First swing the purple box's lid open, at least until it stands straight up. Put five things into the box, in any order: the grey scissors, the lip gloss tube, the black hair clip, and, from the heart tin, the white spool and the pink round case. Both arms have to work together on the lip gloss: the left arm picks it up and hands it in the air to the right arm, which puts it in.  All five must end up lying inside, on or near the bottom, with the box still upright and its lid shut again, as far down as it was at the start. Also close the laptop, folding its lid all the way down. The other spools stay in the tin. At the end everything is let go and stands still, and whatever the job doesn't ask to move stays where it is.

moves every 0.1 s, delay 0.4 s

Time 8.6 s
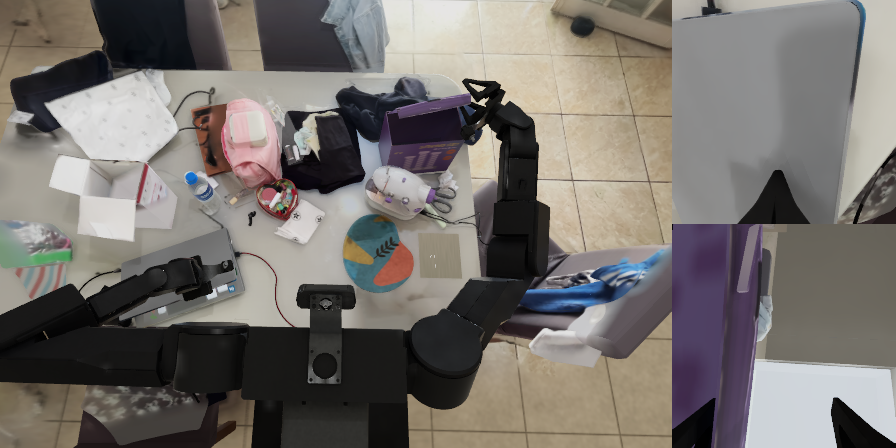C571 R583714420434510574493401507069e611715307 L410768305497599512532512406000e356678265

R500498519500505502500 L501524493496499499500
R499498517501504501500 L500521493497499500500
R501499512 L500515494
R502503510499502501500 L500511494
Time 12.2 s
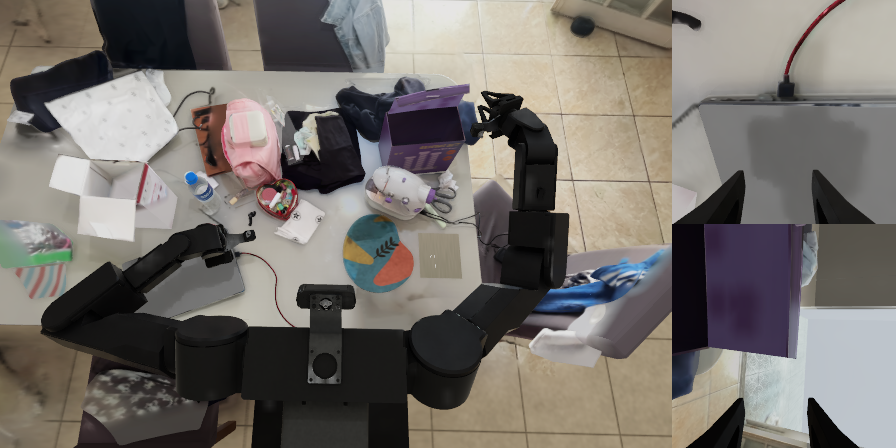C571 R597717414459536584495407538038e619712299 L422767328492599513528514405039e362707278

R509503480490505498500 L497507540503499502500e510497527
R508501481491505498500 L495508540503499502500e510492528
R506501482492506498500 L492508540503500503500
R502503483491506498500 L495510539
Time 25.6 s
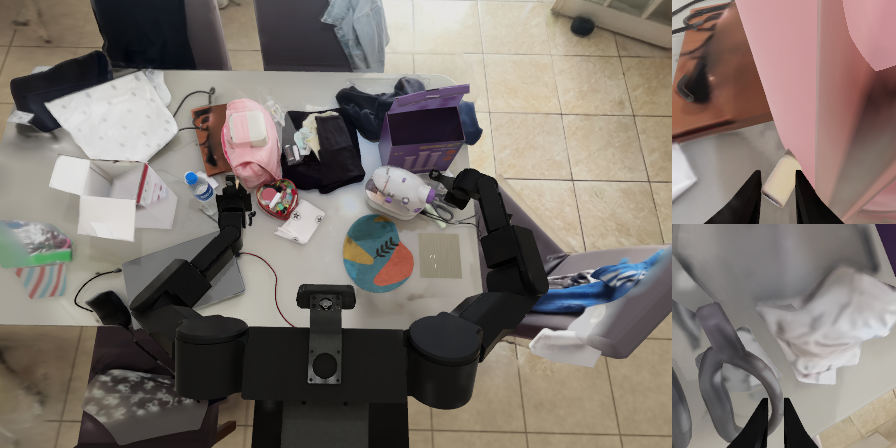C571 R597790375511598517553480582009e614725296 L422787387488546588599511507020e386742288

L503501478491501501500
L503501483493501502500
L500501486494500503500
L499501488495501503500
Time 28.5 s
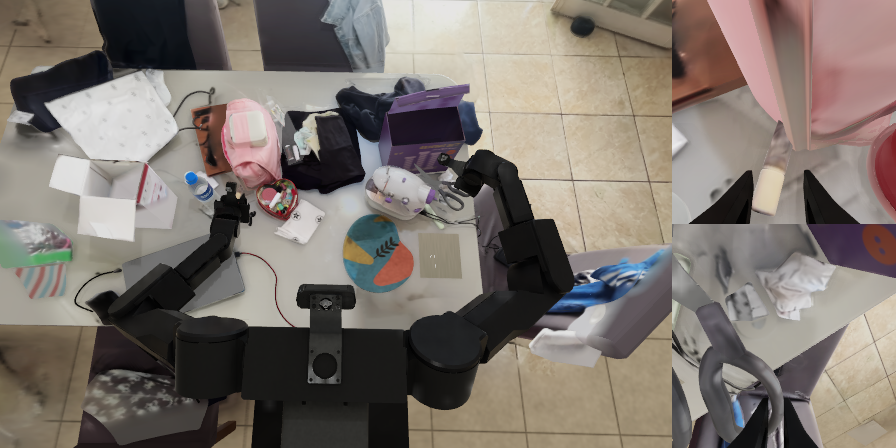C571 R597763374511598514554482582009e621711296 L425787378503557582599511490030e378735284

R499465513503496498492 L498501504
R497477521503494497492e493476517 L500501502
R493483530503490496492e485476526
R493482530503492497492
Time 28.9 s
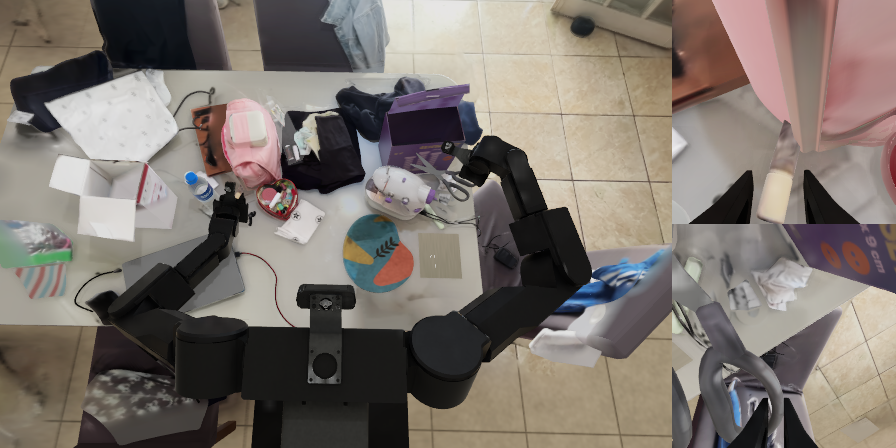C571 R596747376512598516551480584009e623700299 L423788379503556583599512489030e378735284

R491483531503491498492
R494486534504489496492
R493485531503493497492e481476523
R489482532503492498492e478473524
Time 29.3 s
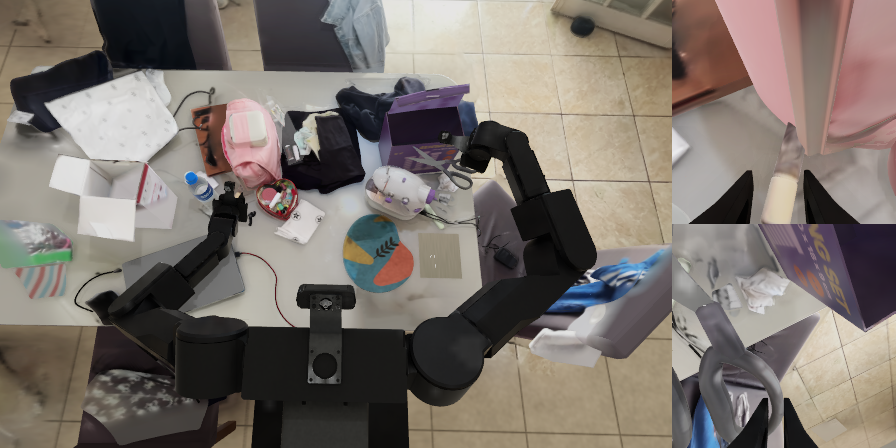C571 R593740383514597520539476589009e620691305 L423789380503556583599512489030e378735284

R496481534504489495492
R495484531503493498492
R489483531503492498492
R491481534504489497492
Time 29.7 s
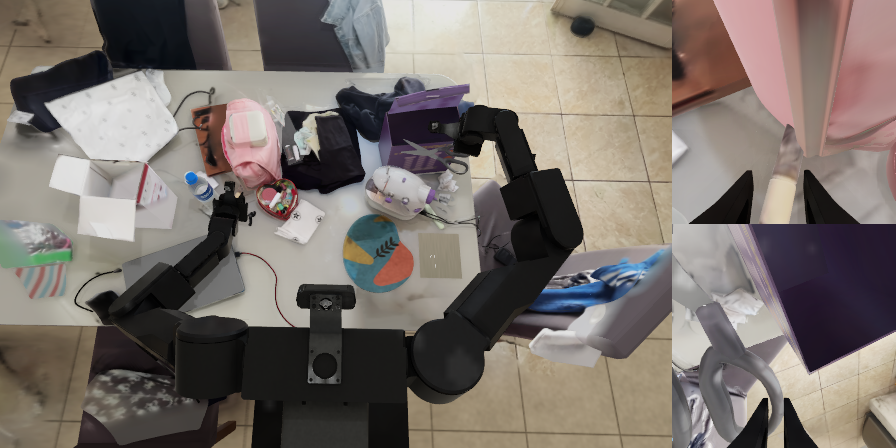C571 R589738394515596525523472593009e612687315 L423789380503556583599511489030e378735284

R489480530504492500492
R489479526504494500492
R495483522503494498492e477473512
R496485519502495499492e477473511
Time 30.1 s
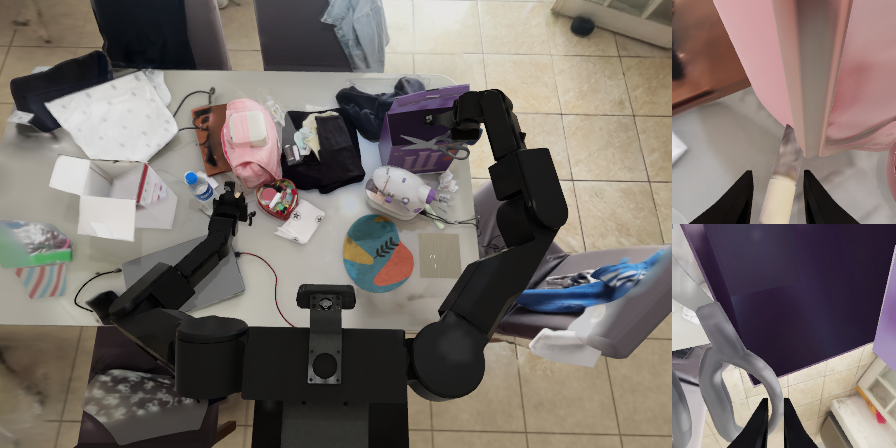C571 R588736405518594530504469595009e603681323 L423789380503556583599511489030e378735284

R499484517502496496492
R498487513502497498492
R499489510502498499492
R499488509502499499492
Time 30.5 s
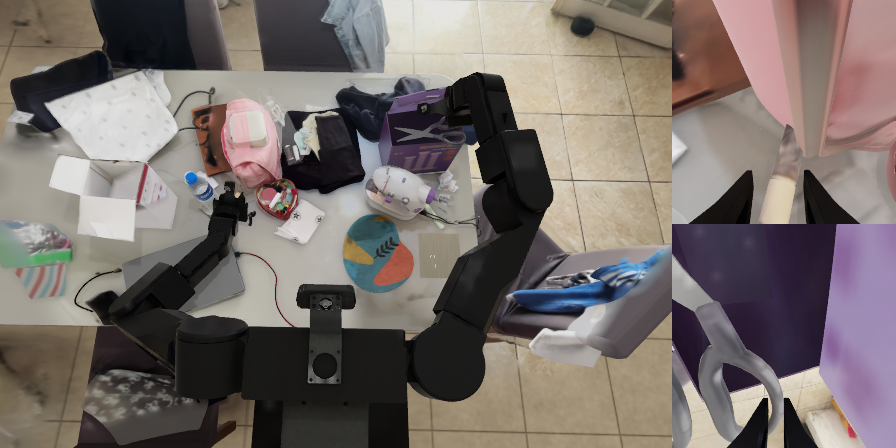C571 R583733414515593534492467594009e594675329 L423789380503556583599511489030e378735284

R500487510503499499492
R497486511503498499492
R498486511502498499492e486485504
R499486510502499499492e487485503
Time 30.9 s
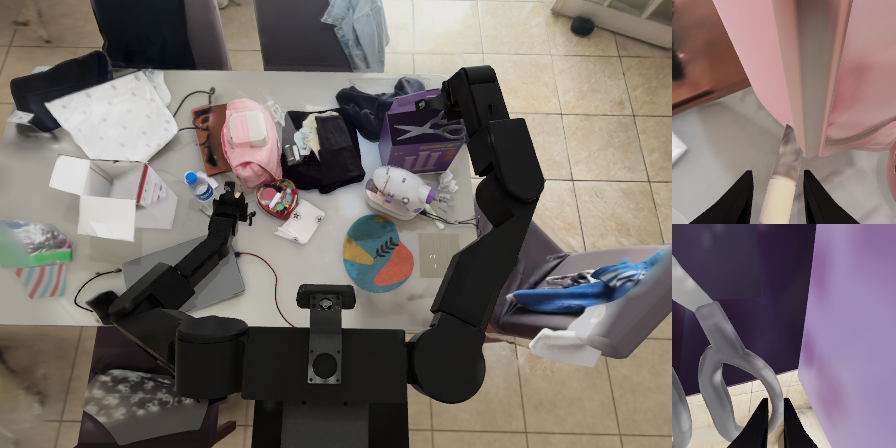C571 R583732417516592535486467593009e588670332 L423789380503556583599511489030e378735284

R501486507
R502489504
R502490503
R502490503
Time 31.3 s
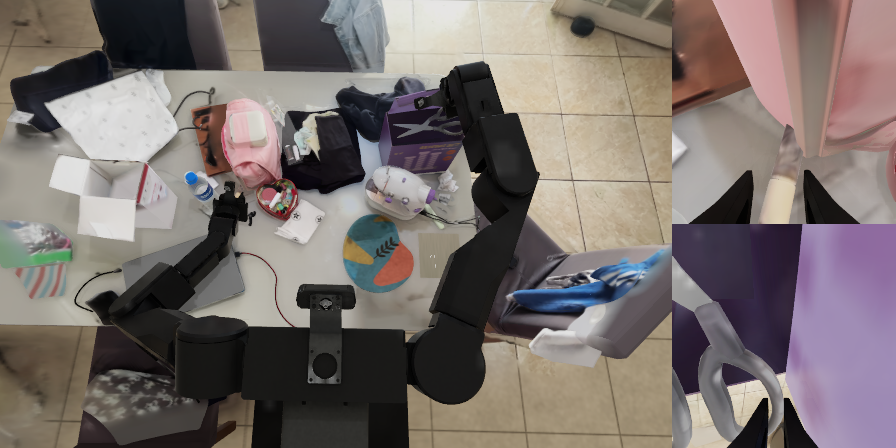C571 R581731420515592536483467593009e584668334 L423789380503556583599511489030e378735284

R502490503
R502490503
R502491503
R501494502
R500497501
hold
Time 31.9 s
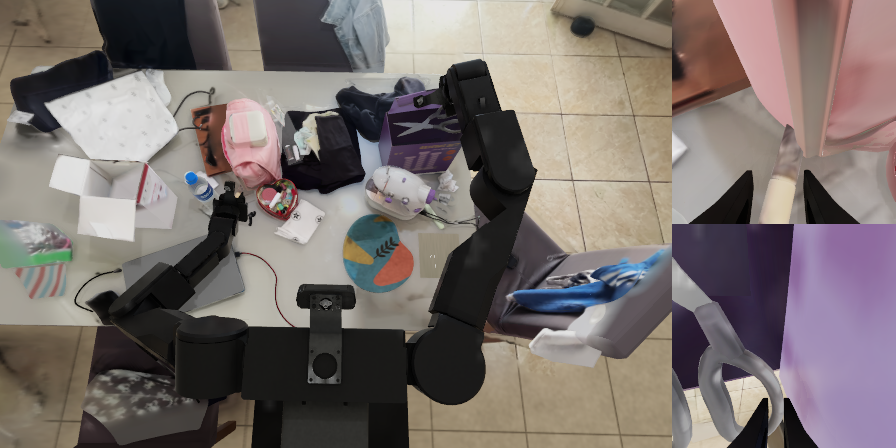C571 R581730421516592537482466592009e583667335 L423789380503556583599511489030e378735284

hold
hold
hold
hold
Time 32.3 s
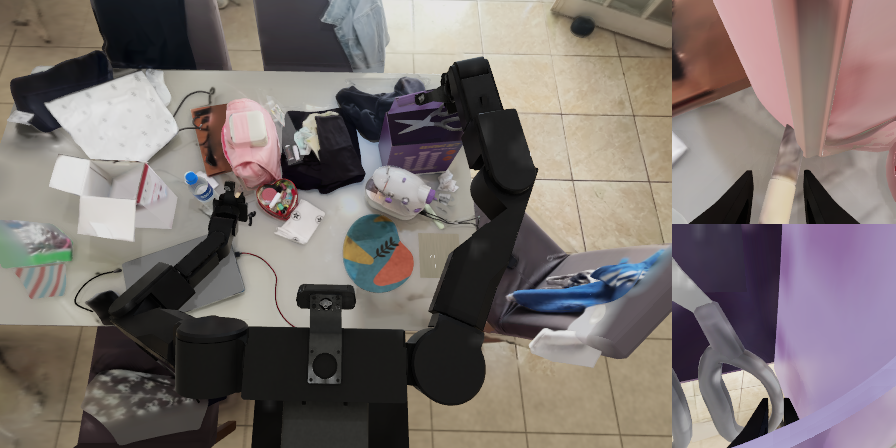C571 R582728422517591538483465592009e583666334 L423789380503555583599511489030e378735284

hold
L500501500
L500503500
L500503500500500500495
L500502499500500500495
L500501499500500500492
L499501499500500500492
L500501499500500500492
L499502498499500500492
L500502498499500500493
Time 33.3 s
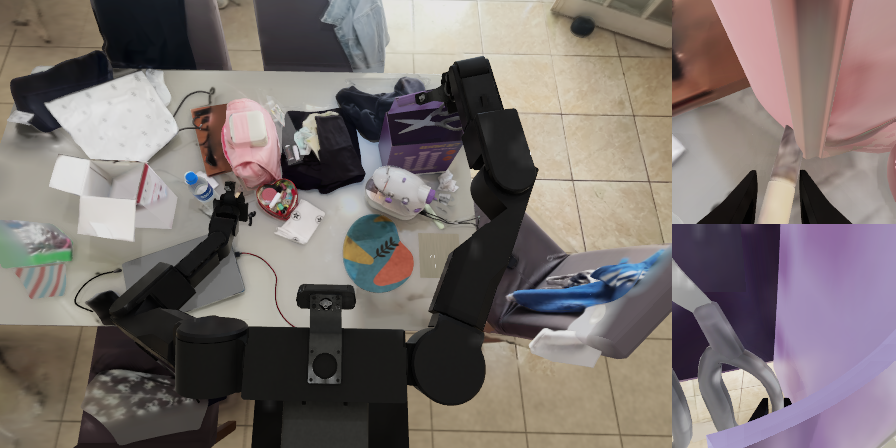C571 R582728422517591538483465592009e583666334 L423789380503555583599511489024e379735284

L500501498500500500494
L500501499500500500495
L500501499499501500506
hold
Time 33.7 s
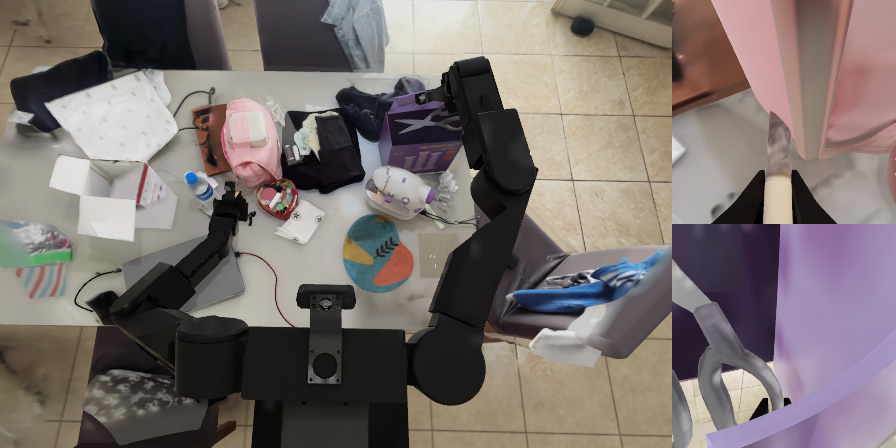C571 R582728422517591538483465592009e583666334 L423789380503555584599511489015e379735284

hold
hold
hold
R500499499501499502492 L499498497
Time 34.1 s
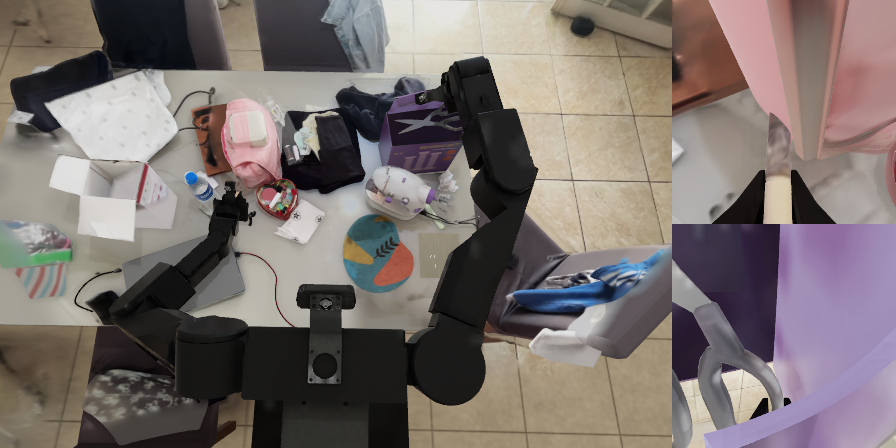C571 R582728422517591538483465592009e583666334 L423789380504555583599511488015e379735284

R500498498501497504492 L499496494
R500494496502495508492 L499491488
R503491495504494510492 L500487483
R506489494504494511492 L504480479
R503490492504494511492 L507472479502503499500
R500492495503495507492 L511465480503505498500
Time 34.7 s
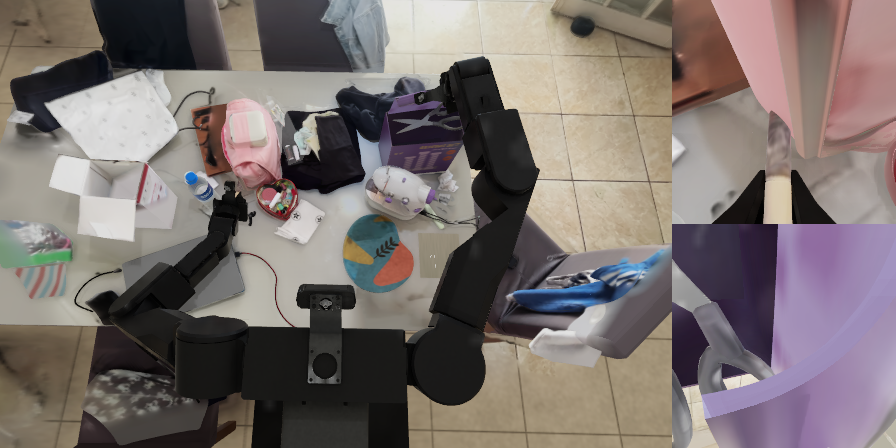C571 R580728422511591539482463591009e584665334 L423788379503556583599511489015e378734284

R498495495502496506492 L510463481503506499500
R499497498502497503492 L509470486503505499500
R501498497 L513470489503507498500
R504499498 L518468489502509497500
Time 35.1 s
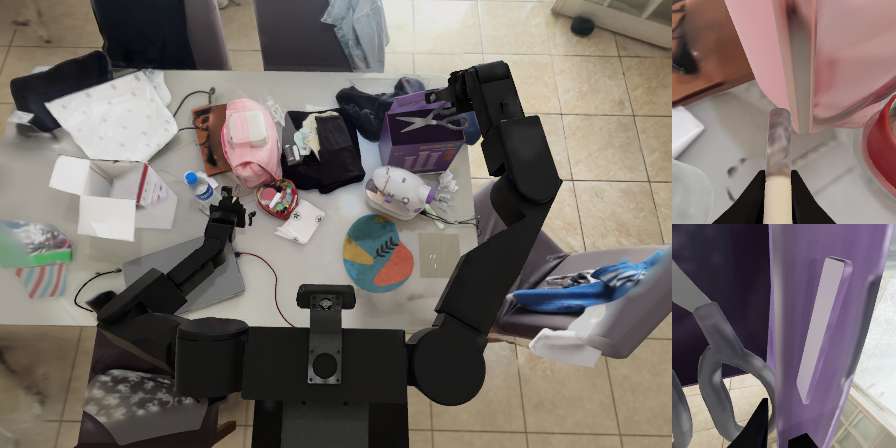C571 R581724420495590544481456588009e592665329 L423782372504556583599510488015e374731280

R503499498 L515469491503508497500
R502499498 L518467496504510497500e493489494
R502499498 L522467498504513497500
R502499499 L522466499505512496500
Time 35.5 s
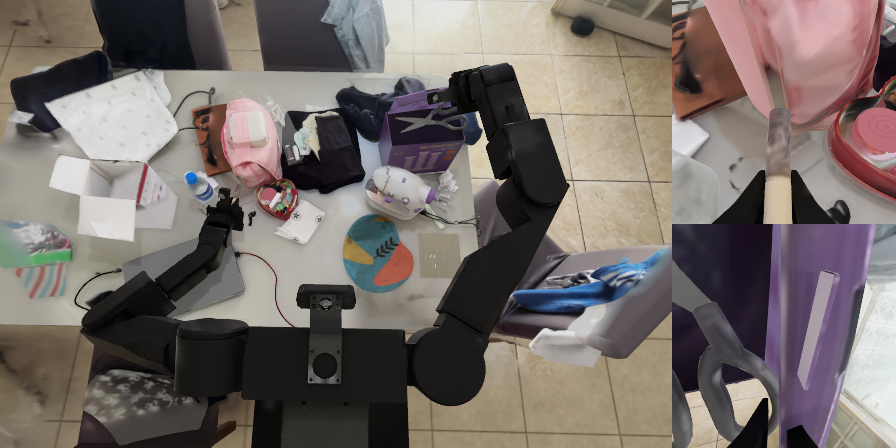C571 R580723420490589545480454586009e595665328 L427771367512554583598508481015e369725277

L520466499504512497500
L522461503506513496500
L521461503506512496500
L523468506505511497500
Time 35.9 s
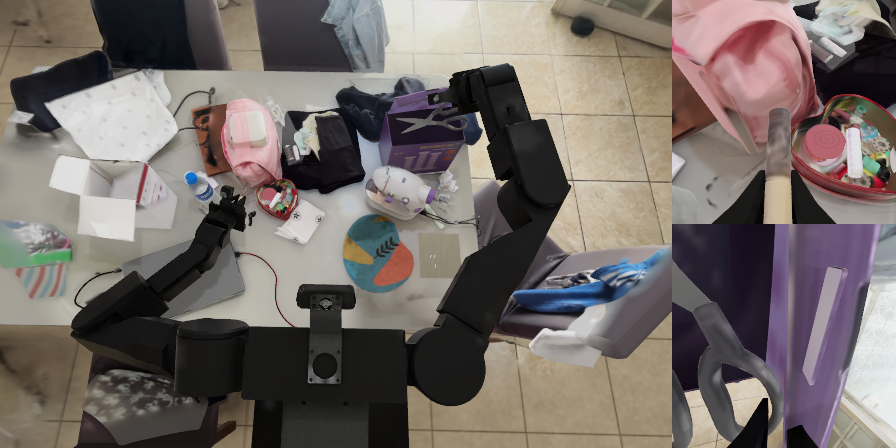C571 R581723419490589545480454586009e595665327 L435761365527552581594504466015e367721276

L529471509505511497500
L530473511505510496500
L535481513504510496500
L534488515503509497500
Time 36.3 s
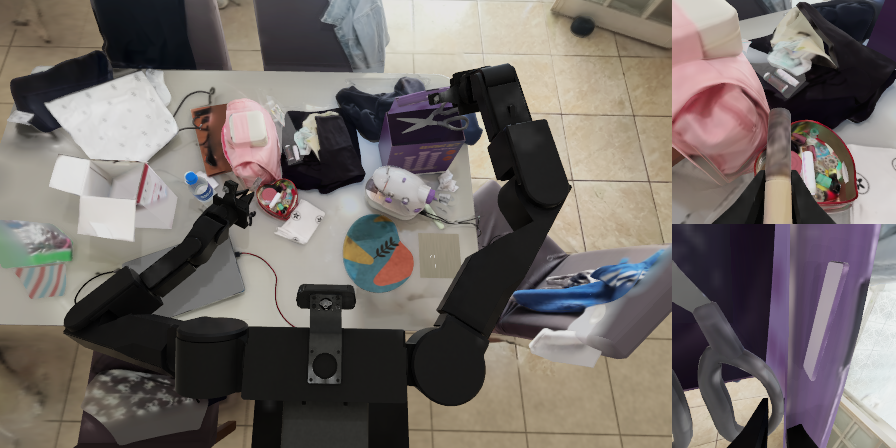C571 R581723419490589545480454586009e596665327 L443750364543547577587500451015e366717277

L534489518503508497500e520521525
L524492513502505498500e515516517
L523490515503505497500
L526488517503507498500
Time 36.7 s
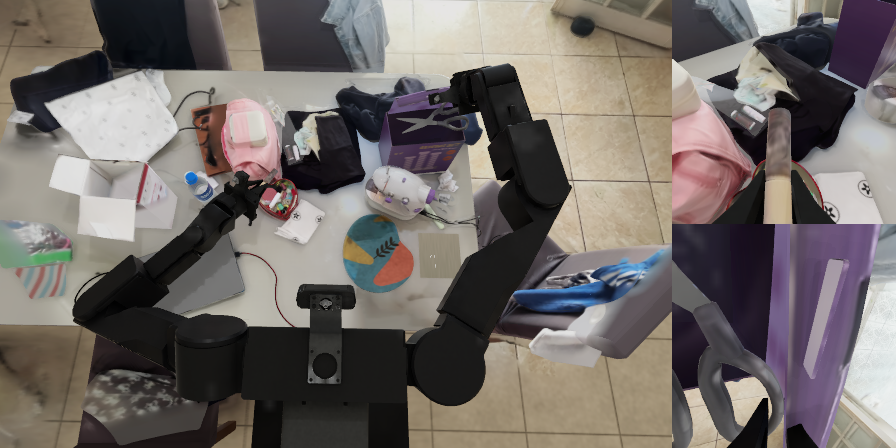C571 R581723419490589545480454586009e596665327 L455741367556541572579500438015e368719283

L533487521503507497500
L527492513502506497500
L525493512502506498500
L527493515502507498500
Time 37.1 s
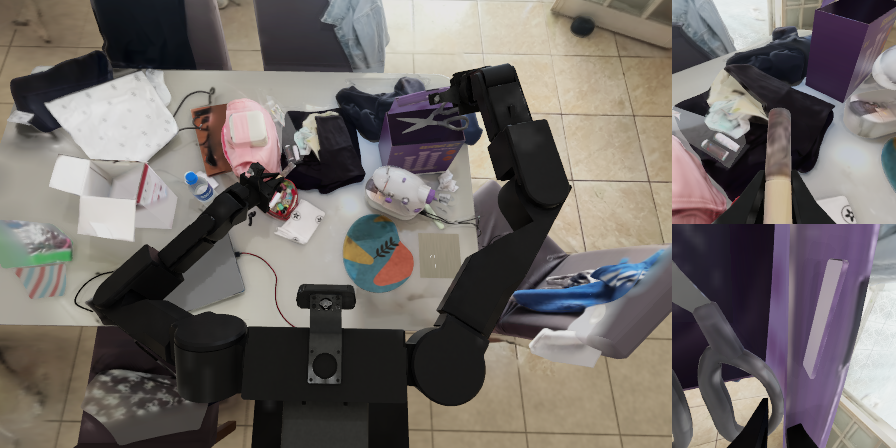C571 R581723419490589545480453586009e596665327 L466739372564538567572499431015e374725291

L536488520503508497500
L527491513502506497500
L524492513502505498500e519505519
L526493515502506498500e522504521
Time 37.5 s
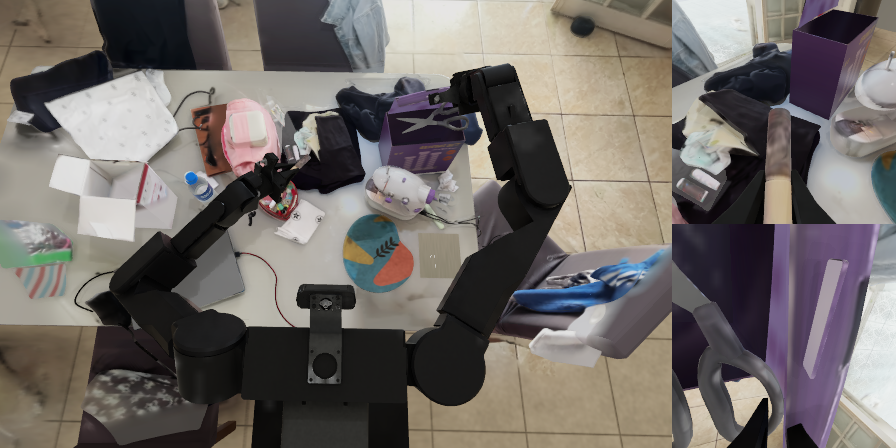C571 R581723419490589545480453586009e596665327 L476736376571534561565499424015e381727299

L536487520502508496500
L526488515502506498500
L522493515502504499500
L528496515502505498500
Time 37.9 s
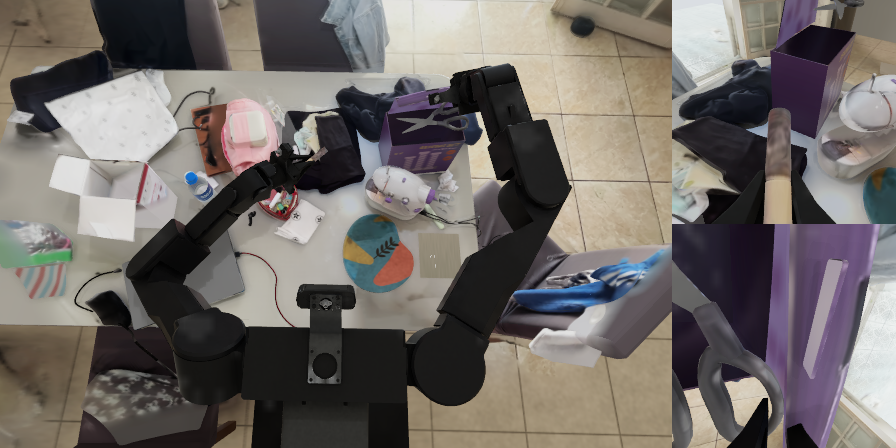C571 R581723419490589545480453586009e596665327 L487733380578531554557498418015e388728307

L538493517502507497500
L527493512502505499500
L522498513501502500500
L525503515501501500500
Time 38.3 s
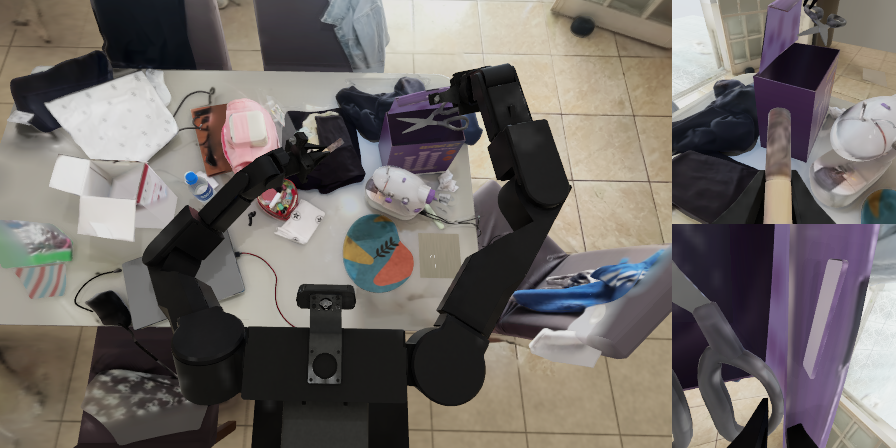C571 R581723419490589545480453586009e596665327 L498730385584527548550498413015e396728315

L534502514501502500500
L540499511501504499500
L536501514502503499500e534500516
L530504516e532500514
